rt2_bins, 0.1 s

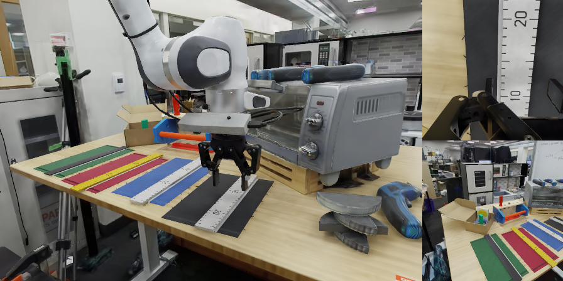R 473 -138 38, 0 0 -100, -9 100 0, 62. Camera -16 -410 305, 81 52 -28, 53 -85 -5

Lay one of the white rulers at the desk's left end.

0 128 128 126 128 128 128 66
